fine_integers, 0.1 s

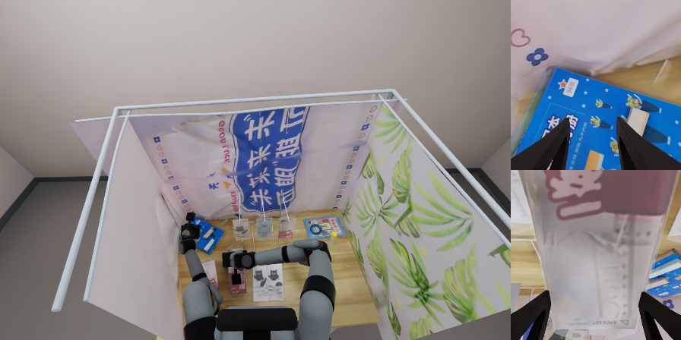R 375 109 131, 45 6 -89, -9 100 2, 74. L 576 341 106, 76 -15 -64, -19 -98 0, 38. Camera -117 -12 1316, 68 0 -74, -2 -100 -3
37482,10918,13142,-1132,26738,558,7425,57641,34143,10601,27604,-2646,12965,3839

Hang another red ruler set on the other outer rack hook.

38182,10066,16102,-1091,24994,488,6956,57640,34130,10593,27594,-2652,12957,3873
